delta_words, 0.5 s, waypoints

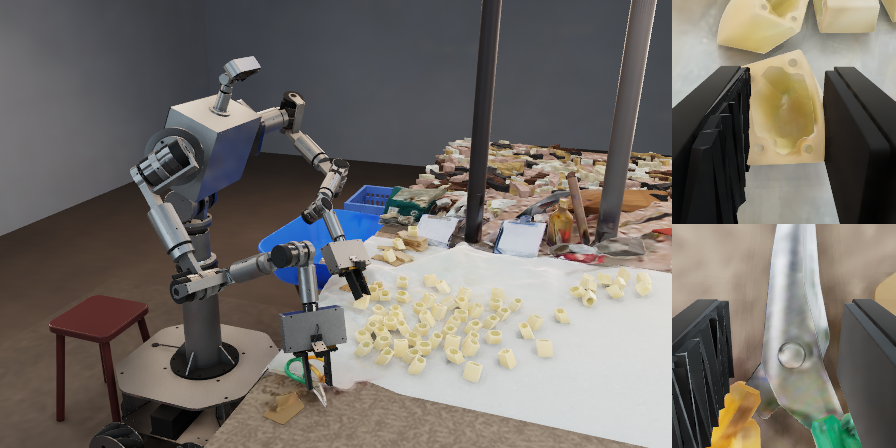R -39 813 1189, 11 94 -32, -95 0 -32, 37. L 75 805 1612, 37 74 -57, -69 -19 -70, 24. Camera 858, 0 34 94, 100 0 0

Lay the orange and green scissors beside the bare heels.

R right 16 up 36 away 90 ccw 22 close 37 L right 31 up 52 away 112 tipnear 2 cw 10 tipleft 2 close 24
